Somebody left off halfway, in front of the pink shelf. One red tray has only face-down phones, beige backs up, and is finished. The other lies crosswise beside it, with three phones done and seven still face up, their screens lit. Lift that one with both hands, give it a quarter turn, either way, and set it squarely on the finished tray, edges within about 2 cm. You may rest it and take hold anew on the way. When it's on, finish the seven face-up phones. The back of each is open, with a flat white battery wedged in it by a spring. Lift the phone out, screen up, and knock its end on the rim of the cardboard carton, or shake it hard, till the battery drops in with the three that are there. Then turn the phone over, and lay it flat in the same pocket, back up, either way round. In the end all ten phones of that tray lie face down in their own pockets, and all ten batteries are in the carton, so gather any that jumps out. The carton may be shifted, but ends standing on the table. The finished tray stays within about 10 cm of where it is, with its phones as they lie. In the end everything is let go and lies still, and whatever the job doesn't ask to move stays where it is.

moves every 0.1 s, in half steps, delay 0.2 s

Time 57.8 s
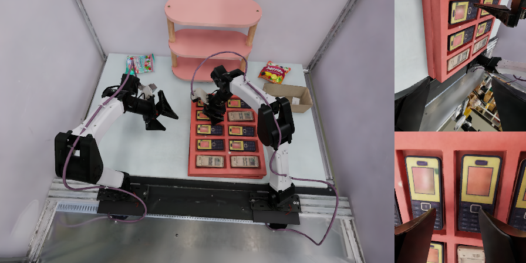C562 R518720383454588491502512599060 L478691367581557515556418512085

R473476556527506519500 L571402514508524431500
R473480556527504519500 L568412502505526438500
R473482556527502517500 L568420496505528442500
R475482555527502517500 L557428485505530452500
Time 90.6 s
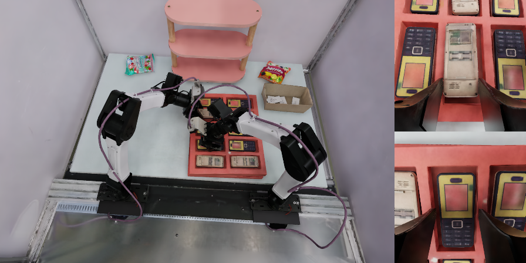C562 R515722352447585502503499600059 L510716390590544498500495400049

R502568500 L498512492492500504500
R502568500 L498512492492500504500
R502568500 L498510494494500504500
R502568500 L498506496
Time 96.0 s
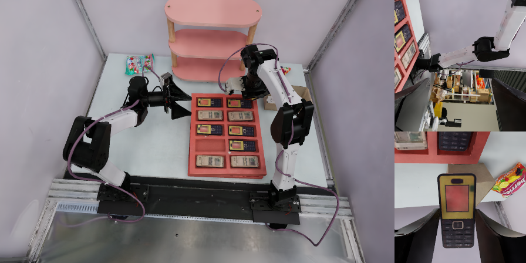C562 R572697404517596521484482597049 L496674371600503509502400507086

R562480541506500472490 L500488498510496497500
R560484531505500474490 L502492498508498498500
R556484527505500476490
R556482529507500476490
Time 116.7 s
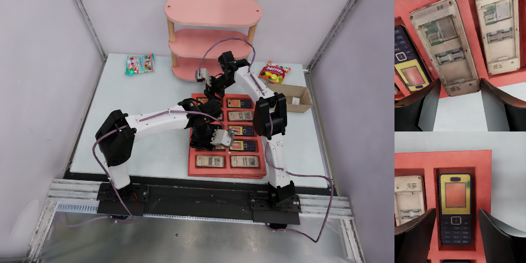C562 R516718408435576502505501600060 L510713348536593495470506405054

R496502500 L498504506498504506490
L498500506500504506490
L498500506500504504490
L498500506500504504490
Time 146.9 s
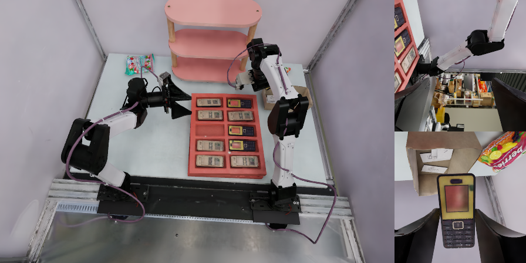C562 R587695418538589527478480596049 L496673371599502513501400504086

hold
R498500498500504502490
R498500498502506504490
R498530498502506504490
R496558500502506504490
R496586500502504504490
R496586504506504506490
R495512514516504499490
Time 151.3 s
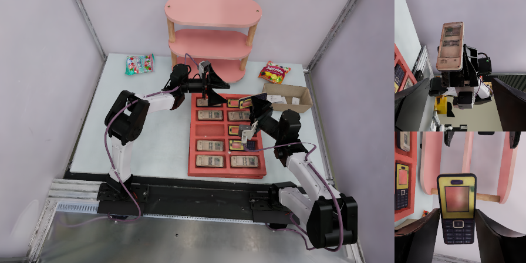C562 R553681377434513574494401512049 L533676387600499500499400502086

R473464489515484509490 L531482474498506498500
R477480491508486506490 L525482481498504498500
R477488491506488504490 L521482487
R482490493504490504490 L519480489498502498500
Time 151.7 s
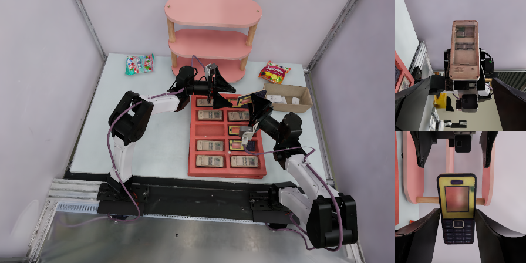C562 R551675377431504572498400503049 L538676381600499494500400502086

R488494497504494502490 L518480491
R496498498 L514482497
L514480497500500498500
L514480497
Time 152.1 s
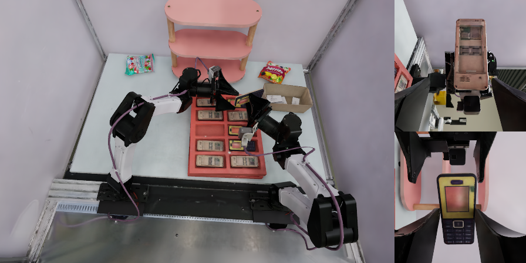C562 R549674376428501569499400501049 L540676378600500491500400503086

L516480495500500496500
L514480497
L510478501
L506478508
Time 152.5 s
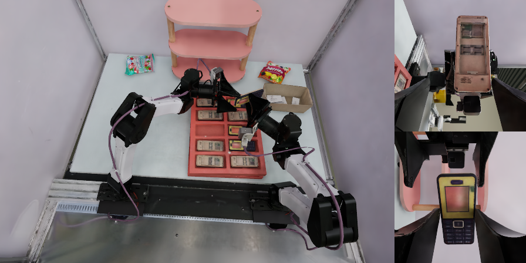C562 R549674376428501569499400500049 L541676376599500489500400503086

L505478510
L505478510
L505478510
L505480510
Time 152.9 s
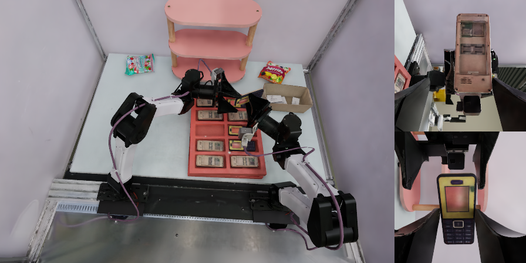C562 R549674376428501569499400500049 L542676376599500489500400503086

L504482508
L502488504
L500496502
hold
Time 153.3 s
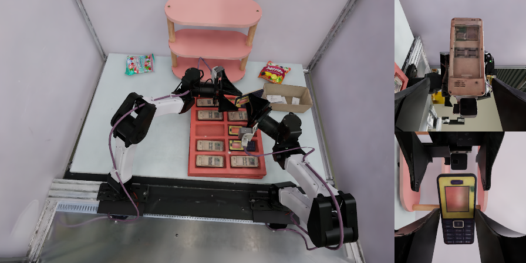C562 R549674376428501569499400500049 L542674377600498491499400503086

hold
hold
hold
hold
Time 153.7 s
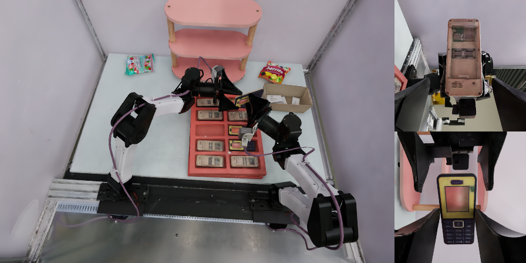C562 R549674376428501569499400501049 L542673377600498491498400503086

hold
hold
hold
L500502500500502502460
L500502500500502502460
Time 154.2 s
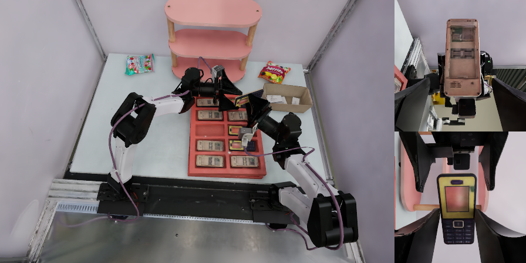C562 R549674376428501569499400501049 L542673377600498491498400503086

L500502500500502502460
L500504500498500502460
L500502500500500502460
L500504500500500502460
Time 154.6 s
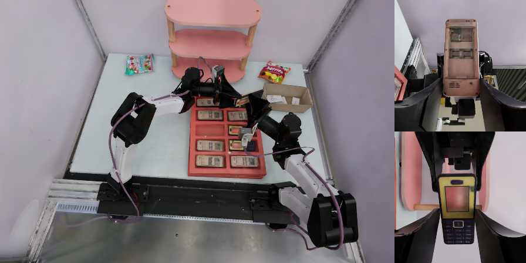C562 R549674376428501569499400501049 L542673377600498491498400503049

hold
hold
R500498500500500502520
R500498500500500502520
R500498500502500500520
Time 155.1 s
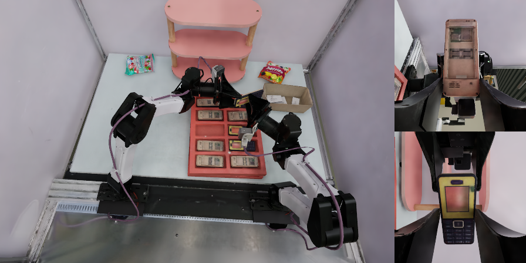C562 R549674376428501569499400501049 L542673377600498491498400503049

hold
L500494500
L500494500
L500494500
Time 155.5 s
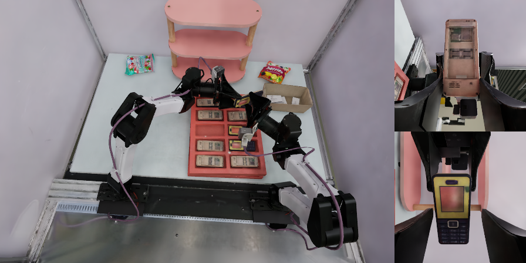C562 R549674376428501569499400500068 L543675377600500491500400503049

R513502487 L484500499518504501490
R529502472 L466508498534506502490
R544506470482502499500 L454516496548508505490
R553506473468504498500 L444522495555508509490
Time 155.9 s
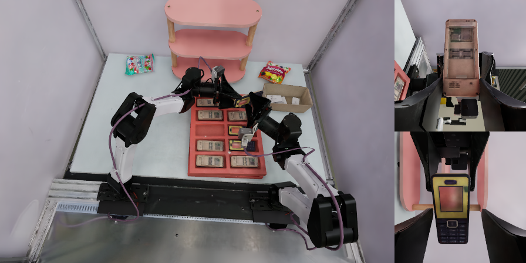C562 R550674374427501569499400500068 L542675376599500489500400498049

R545526476450502497500 L436522493559510511490
R535540474440502497500 L435520483561512509490
R520562469434500498500 L439526475561514511490
R510574461430502498500 L440534473559516511490
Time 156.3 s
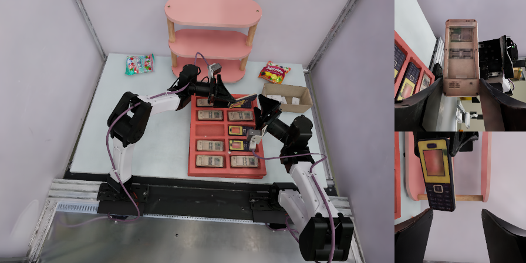C562 R558673371431509572498401511068 L536679378599508488504404472049

R500576460430502498500 L440542473559516513490
R498572460432504498500 L438546473557516513490
R496572462434508496500 L436546473557514513490
R490570462434508496500 L438544473557516513490
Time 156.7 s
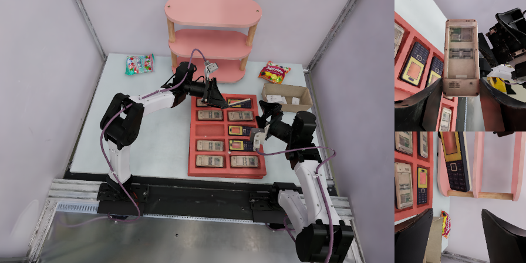C562 R559680367432530568497408538068 L530685377598517487507417445049

R488570465434510494500 L440544473559514511490
R490566466434514496500 L441544477559514511490
R490560466436516495500 L441548477559512513490
R490558466436516495500 L443548483559512513490
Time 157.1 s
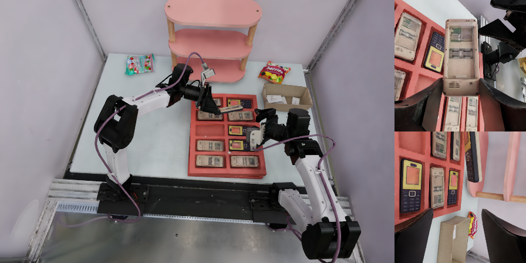C562 R556690362434550557494422562068 L523691375596526486506436424049

R490552468438516495500 L445548483559510513490
R488548471438516495500 L447548485559510513490
R486550469438516493491 L449550485559510511490
R484548469440516493491 L451548489559510511490
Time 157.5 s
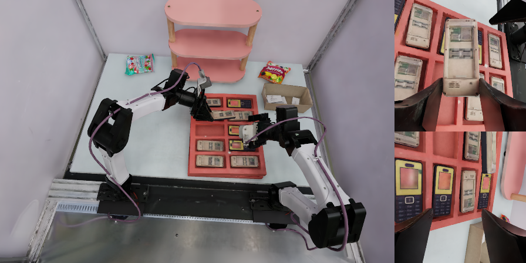C562 R553699359439566543495442582068 L517698373593535490505460408049

R484546469440516495493 L457550490559510511490
R486544471440516495500 L464548494561510511490
R489542473442514495500 L476542497542508508490
R491538474446512495500 L486532499526506505490
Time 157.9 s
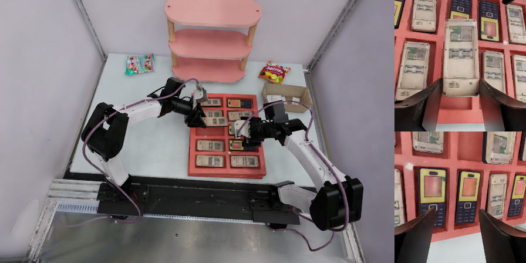C562 R550708356443578526498467594060 L511707371590543495502486401049

R493528476454512496500 L492520500512504501490
R497522480464508498500 L496518496
R499514482474506497500 L495522488498502502490
R499512484478504499500 L493524486494502502490
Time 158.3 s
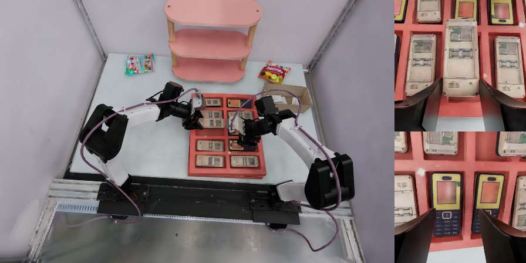C562 R549714354446583512502487599060 L510709373589545499500498400049

R499510486480504499500 L493528484492502504490
R497510486480502499500 L493526484492502502490
R497510486480502499500 L493526482492502502490
R497506488484502499500 L493522484492502502490
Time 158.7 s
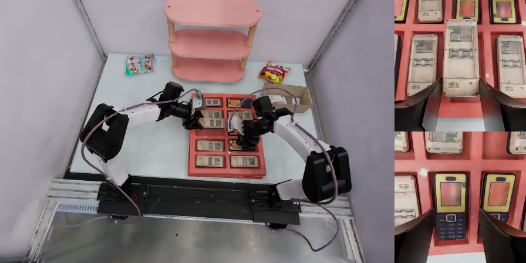C562 R549718353447585507503493600060 L510711373589546499500498400049

R497500488486502501500 L493520484492502502490
R497494490488502501500 L493518484492502502490
R497494490488502501500 L493518484494502502490
R497494490488502501500 L493516484494502500490
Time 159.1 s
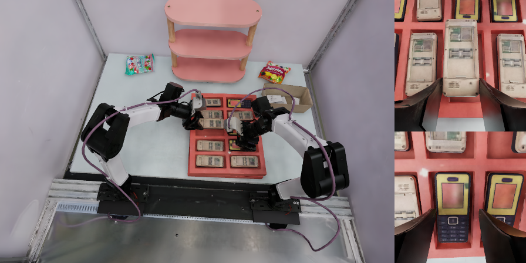C562 R549719353448585505503496600060 L510711373589546499500498400049

R497492490488502501500 L493516482494502500490
R497492490490502501500 L495514484494502500490
R497492490492502500500 L497508488
R497496488492500502500 L502500494
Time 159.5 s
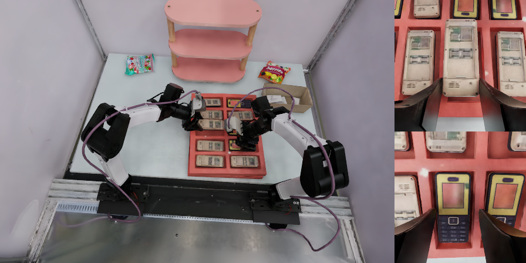C562 R549719353448586504503497600060 L509713372588547498500496400049

R497498490494500502500 L502498496
R498498496 L502498494
R496498498 L502498496
R496498500 L502498496
